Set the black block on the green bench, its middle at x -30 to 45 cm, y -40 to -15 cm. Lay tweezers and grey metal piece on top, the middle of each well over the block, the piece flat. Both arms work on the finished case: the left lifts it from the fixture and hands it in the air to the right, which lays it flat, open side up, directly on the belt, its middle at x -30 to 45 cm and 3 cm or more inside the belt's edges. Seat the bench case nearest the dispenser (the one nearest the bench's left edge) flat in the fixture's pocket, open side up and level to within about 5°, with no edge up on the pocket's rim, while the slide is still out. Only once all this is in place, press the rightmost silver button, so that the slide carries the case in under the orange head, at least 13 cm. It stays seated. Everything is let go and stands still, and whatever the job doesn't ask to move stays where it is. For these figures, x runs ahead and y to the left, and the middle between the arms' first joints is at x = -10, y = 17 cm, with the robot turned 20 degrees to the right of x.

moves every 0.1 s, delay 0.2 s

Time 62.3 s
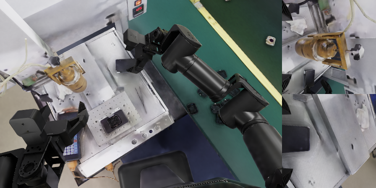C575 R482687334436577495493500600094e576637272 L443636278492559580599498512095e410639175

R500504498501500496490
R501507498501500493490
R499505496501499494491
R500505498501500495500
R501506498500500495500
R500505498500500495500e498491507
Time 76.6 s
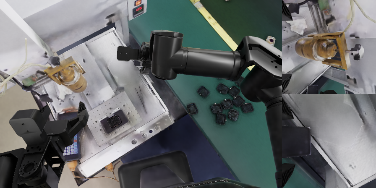C575 R502689338482593533504468595082e579610286 L443636278492559580599498512095e410639175

R500504500e499495501
R501501503
hold
hold
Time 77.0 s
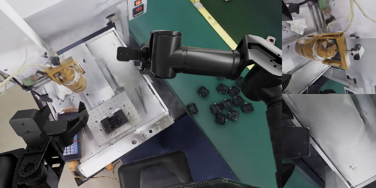C575 R502690338482593532504468595082e578609287 L443636278492559580599498512095e410639175

hold
R500500499500499500465
R500500499500499500465
R500500500500500500472
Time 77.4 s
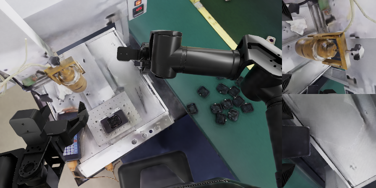C575 R502691338482593533504468595082e578609287 L443636278492559580599498512095e410639175

R500500499500500500488
R500500500500500500488
R500500500500500500488
R500485500
R500470500
R511460505
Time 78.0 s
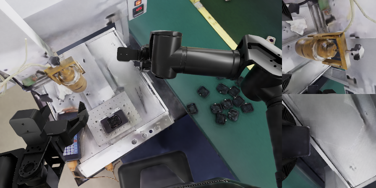C575 R502690337483593532503468595060e579608287 L443636278492559580599498512095e410639175

R523461507
R531463508
R529462506
R517477504
